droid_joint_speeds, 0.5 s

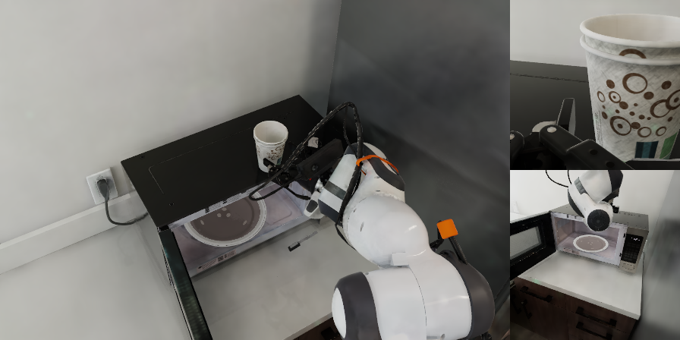R joints -8 16 -8 -112 126 131 40, 769 -88 375, 92 38 -7, 38 -92 0, 88. Camera -77 287 1253, 66 -25 -71, -35 -94 0

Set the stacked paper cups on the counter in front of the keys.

[0.02, 0.09, 0.02, 0.12, 0.01, 0.05, 0.04, 0.00]
